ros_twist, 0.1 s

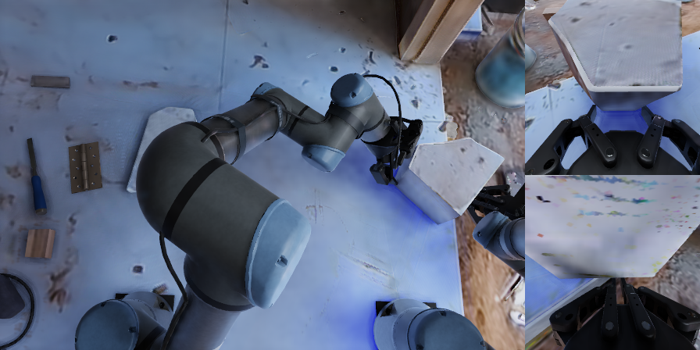R 327 -470 -14, 52 59 -62, 75 -66 0, 12. L 386 -308 20, -26 -56 -78, -90 43 -1, 87. Camera 74 16 973, 29 2 -96, 3 -100 -1

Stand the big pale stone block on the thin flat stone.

right_twist: {linear: {x: 0.000, y: 0.000, z: 0.000}, angular: {x: 0.00, y: 0.00, z: 0.00}}
right_gripper: {position: 0.012}
left_twist: {linear: {x: 0.003, y: -0.002, z: 0.004}, angular: {x: 0.00, y: 0.00, z: 0.00}}
left_gripper: {position: 0.088}
